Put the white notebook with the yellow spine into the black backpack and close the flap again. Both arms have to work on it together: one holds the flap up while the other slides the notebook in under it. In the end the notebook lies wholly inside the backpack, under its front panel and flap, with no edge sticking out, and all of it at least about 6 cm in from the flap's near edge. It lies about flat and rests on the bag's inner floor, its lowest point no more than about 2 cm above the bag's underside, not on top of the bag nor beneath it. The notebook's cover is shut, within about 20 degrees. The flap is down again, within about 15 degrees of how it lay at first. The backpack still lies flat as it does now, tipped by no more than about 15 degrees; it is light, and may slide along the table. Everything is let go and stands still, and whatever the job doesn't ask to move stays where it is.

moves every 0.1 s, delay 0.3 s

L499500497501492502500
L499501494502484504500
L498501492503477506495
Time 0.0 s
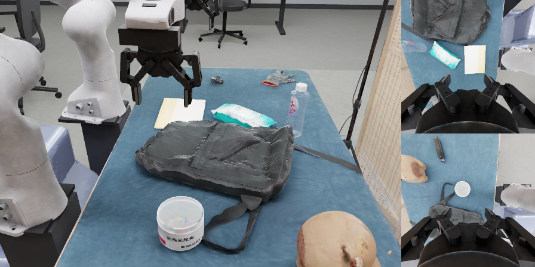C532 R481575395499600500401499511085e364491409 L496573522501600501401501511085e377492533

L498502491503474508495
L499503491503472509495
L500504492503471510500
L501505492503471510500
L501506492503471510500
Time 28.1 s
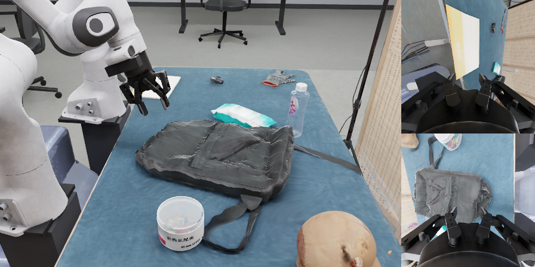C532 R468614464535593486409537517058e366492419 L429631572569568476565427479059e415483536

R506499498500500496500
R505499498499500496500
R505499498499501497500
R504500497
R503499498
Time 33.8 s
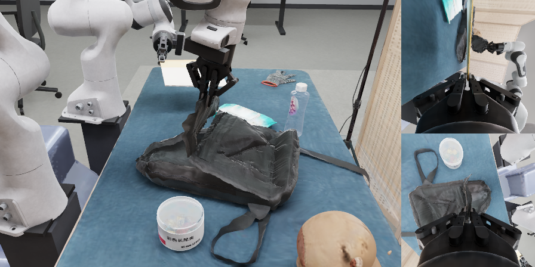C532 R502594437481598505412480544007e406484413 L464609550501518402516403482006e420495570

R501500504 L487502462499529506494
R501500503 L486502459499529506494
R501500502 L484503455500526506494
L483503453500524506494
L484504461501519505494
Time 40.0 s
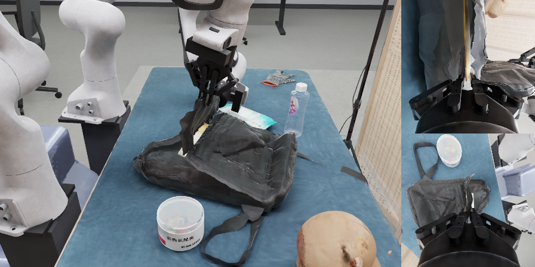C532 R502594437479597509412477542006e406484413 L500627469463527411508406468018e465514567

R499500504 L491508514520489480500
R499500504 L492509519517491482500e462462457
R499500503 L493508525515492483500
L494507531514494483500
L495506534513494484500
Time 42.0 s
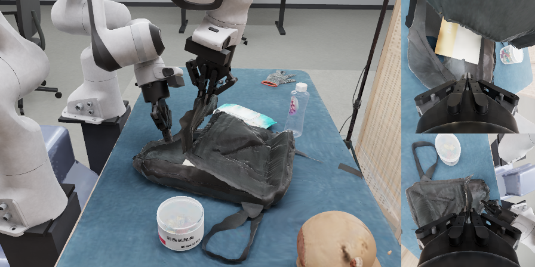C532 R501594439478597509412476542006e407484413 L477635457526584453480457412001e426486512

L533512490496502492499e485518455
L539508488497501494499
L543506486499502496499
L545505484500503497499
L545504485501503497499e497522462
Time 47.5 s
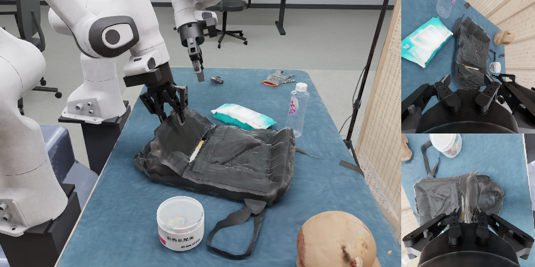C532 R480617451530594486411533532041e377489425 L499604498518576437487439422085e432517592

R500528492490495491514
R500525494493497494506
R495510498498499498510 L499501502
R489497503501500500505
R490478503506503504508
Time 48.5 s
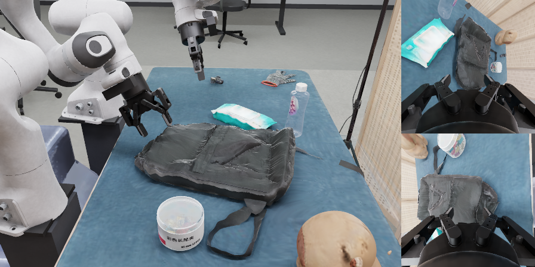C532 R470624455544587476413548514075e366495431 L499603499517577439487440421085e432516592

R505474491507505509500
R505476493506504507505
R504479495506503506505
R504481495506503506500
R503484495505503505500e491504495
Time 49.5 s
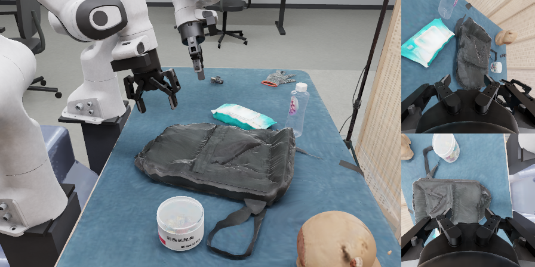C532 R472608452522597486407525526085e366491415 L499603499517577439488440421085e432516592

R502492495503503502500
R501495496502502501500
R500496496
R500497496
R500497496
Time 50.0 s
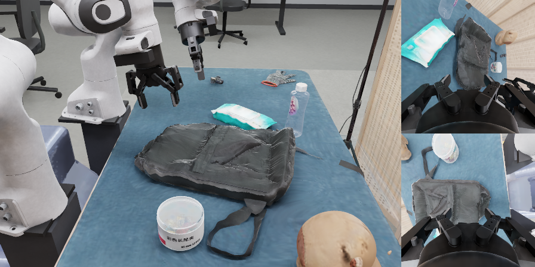C532 R473605452518598488407521528085e366491414 L499603499517577439488440421085e432516592

R501497496
R501498496
R501499496
R500501497
R500502498
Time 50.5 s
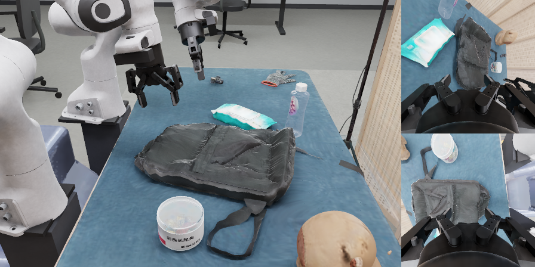C532 R473605452518598489407520530085e365491414 L499603499517577439488440421085e432516592

R499502498
hold
hold
hold
hold
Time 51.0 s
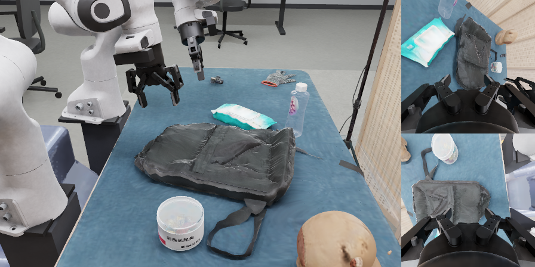C532 R473604451518598489407520530085e365492414 L499603499517577439488440421085e432516592

hold
hold
hold
hold
hold
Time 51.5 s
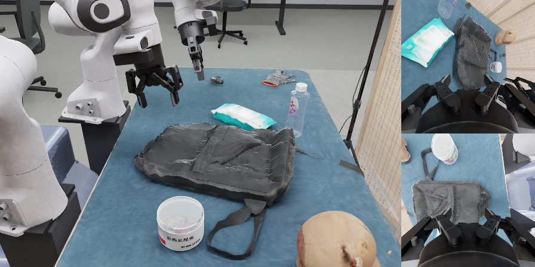C532 R473605450518598489407520530085e364492414 L499603499517577438488440421085e432516592

hold
hold
hold
hold
hold
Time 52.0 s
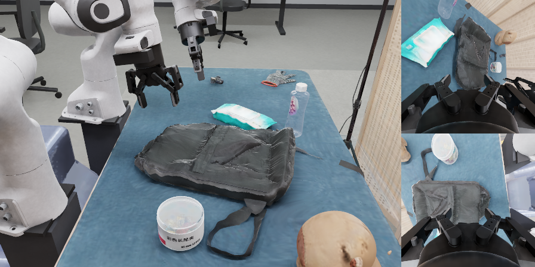C532 R473605451518598489407520530085e364492414 L499603499517577438487440421085e432516592

hold
hold
hold
hold
hold
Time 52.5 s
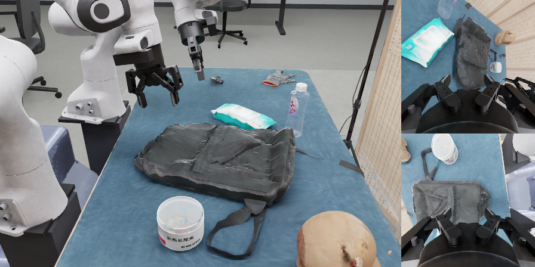C532 R473605451518598489407520530085e364492414 L499603499517577438487440421085e432516592

done
